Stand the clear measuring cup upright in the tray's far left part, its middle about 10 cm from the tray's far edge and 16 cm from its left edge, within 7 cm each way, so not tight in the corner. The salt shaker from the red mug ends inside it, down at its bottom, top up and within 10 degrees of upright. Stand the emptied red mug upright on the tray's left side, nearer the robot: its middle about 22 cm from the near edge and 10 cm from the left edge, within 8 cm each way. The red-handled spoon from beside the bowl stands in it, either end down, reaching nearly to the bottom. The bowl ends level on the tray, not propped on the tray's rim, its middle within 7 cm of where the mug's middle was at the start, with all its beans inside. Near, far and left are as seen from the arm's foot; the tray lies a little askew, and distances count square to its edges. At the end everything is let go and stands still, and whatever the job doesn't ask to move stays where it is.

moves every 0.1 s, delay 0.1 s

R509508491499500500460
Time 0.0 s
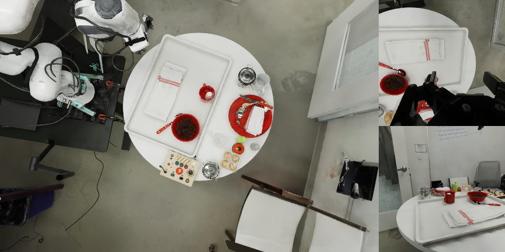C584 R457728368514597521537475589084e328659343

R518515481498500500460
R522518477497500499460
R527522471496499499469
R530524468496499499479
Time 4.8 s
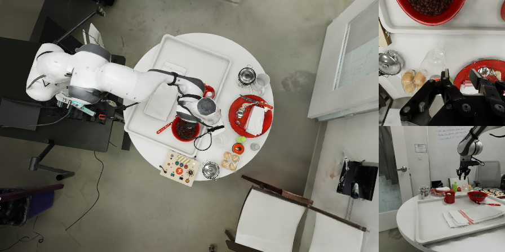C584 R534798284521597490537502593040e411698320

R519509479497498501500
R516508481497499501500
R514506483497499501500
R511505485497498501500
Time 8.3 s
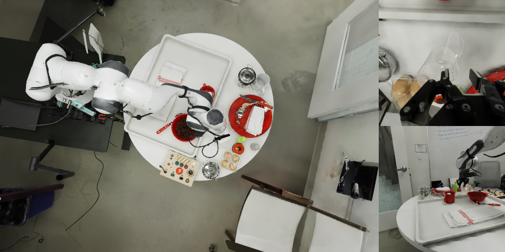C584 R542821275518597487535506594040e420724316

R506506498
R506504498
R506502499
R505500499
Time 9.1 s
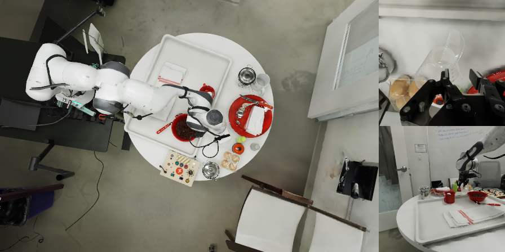C584 R543823275520597486535506594040e420726316

R500502500500501500460
R500501500500501500464
R500500500500501500474
R500500500500501500483
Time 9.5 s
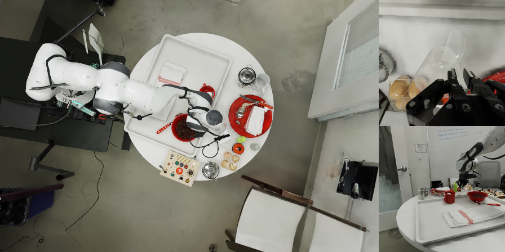C584 R543824275520597486535506594013e420726316

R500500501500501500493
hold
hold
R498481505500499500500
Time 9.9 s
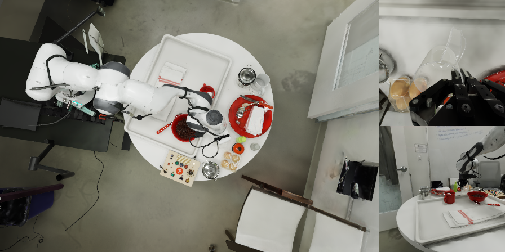C584 R543824275520597486536506593005e420726316

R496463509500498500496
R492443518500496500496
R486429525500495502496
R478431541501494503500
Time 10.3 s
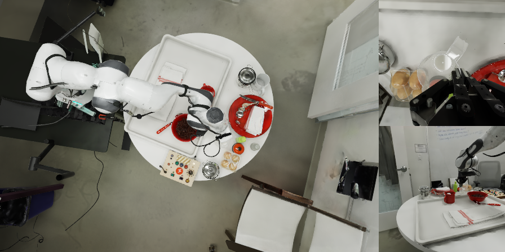C584 R546815276524596485535506594002e420722317

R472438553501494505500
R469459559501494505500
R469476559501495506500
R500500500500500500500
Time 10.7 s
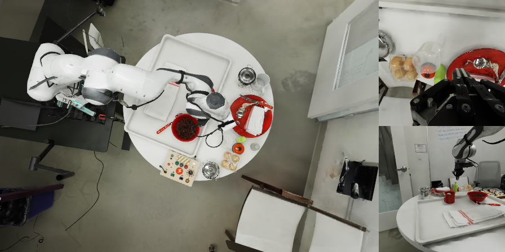C584 R546797290525596486530506595001e416708322

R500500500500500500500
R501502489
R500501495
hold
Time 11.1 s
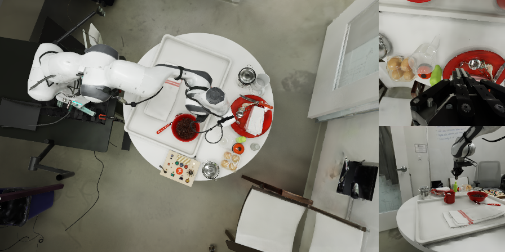C584 R546796292525596486530506595001e416705324

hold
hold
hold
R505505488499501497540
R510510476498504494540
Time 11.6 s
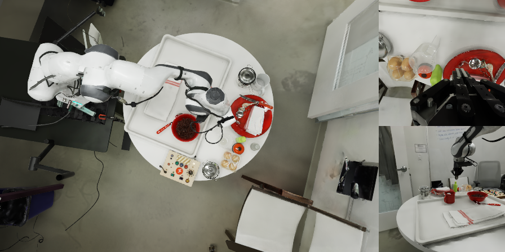C584 R546796292525596486530506595002e416706324

R512513469498506493536
R512515466497507493527
R512513469497506493518
R511510475497506494509
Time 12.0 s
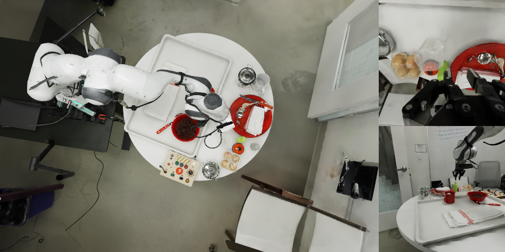C584 R549800284531594483535506593036e417709322

R510507480498505495500
R508504483498504496500
R507503485499503496500
R506503486499503497500
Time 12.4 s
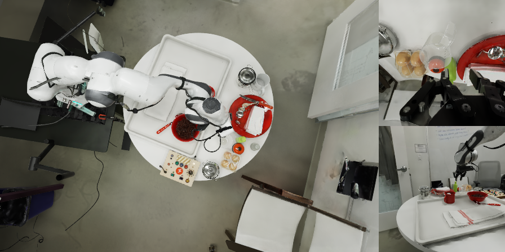C584 R551802278534592480539506592041e418713321

R505503487499503497500
R504503487499503497500
R504503487499503497500
R503502490499503498500
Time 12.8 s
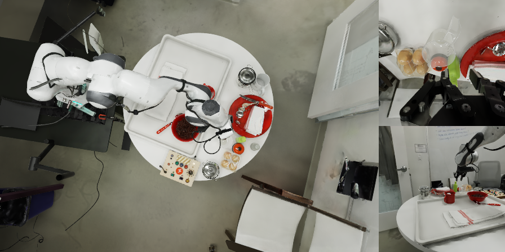C584 R552803275536591478541506591041e418715320

R502501492
R502500495
R501500496
R501500496
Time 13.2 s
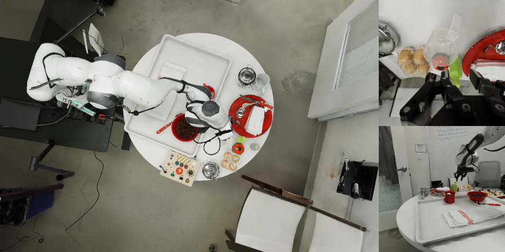C584 R553803274537590477542505590041e419716319

R500500497
R500500498
hold
hold
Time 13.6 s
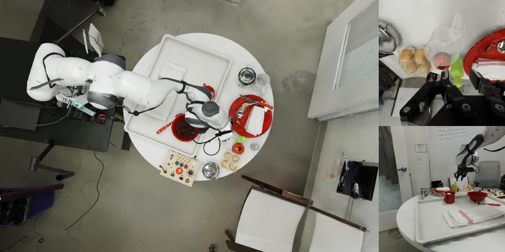C584 R553803273537590477543506590041e419716319

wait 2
R500515500
R500528501
R501530500
R502531500
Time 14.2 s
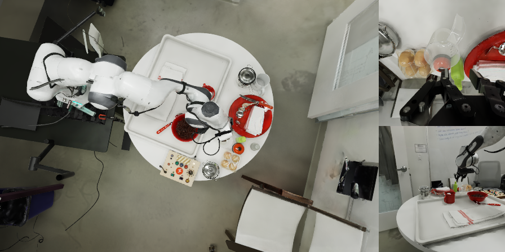C584 R552807273537590477543506590041e419718319

R503527500
R503523500
R503519500
R503516499
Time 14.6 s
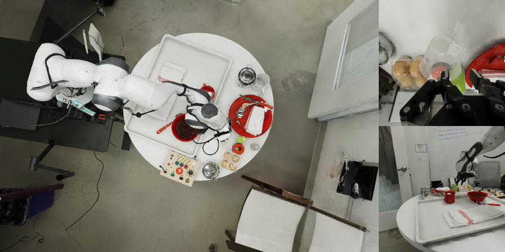C584 R552816273537590477543506590041e421723319

R502512499
R502510499
R502508499
R502508499
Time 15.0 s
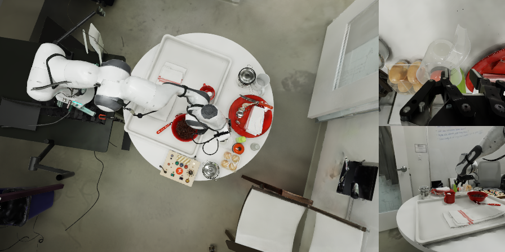C584 R553821273537590477543506590041e421727319

R501508499
R501506499
R501503499
hold
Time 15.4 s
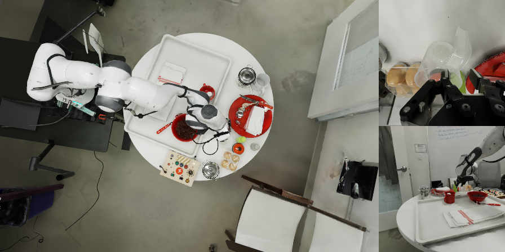C584 R553823273537590477543506590041e421729319

R501500499
hold
hold
hold
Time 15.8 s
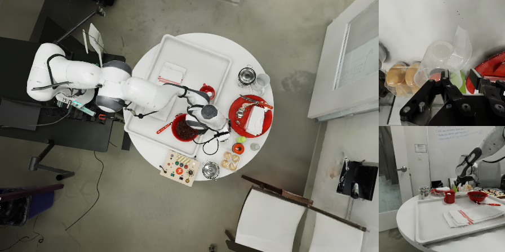C584 R553823273537590476543506590041e421729319

R499502500500500500460
R499502500500500500460
R500501500500500500464
R500500500500500500474
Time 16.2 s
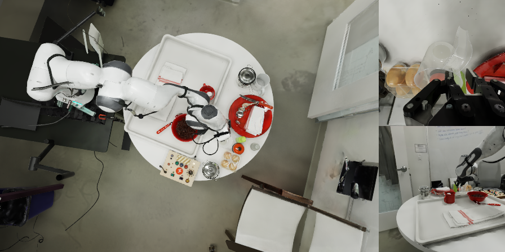C584 R553823273537590476543506590022e421730319

R500500500500500500483
R500499500500500500493
R500500500500500500495
R500500500500500500495
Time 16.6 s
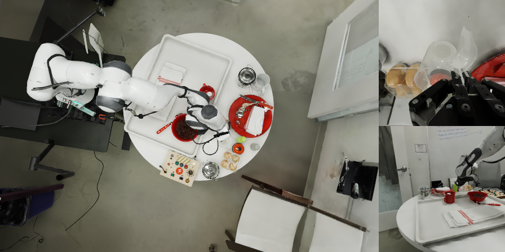C584 R553824273537590476543506590006e421730319

R498481505500498500495
R495462510500497500495
R490443519500495501495
R483429527501494502495
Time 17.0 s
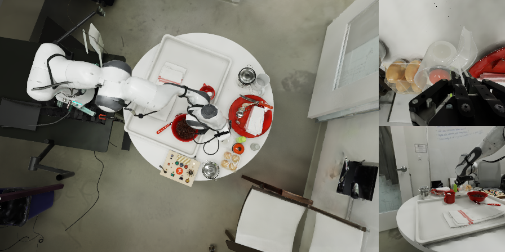C584 R555819274539589476543505590006e421727319

R476431543501492503495
R469439556501491505495
R466460562501491505495
R465478563501492506495
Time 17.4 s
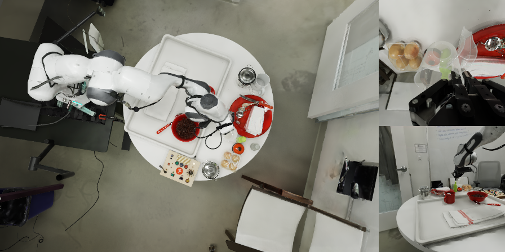C584 R555799283542588477539505592006e418712323

R466489559501493505495
R471495542501495504495
R474497539501496503495
R476497539501497502495
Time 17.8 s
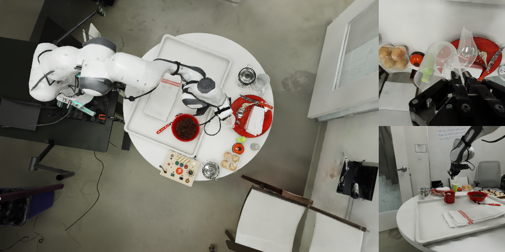C584 R551796300541589481532506594006e415702330

R477496545501496502495
R479496538500497502495
R479495540500497502495
R479495541500497501495
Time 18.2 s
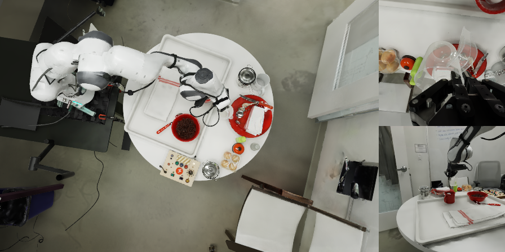C584 R549796312541589482529505595006e414699334

R478495544500496501495
R480495535500497501495
R479495536500497501495
R479494537499497501495
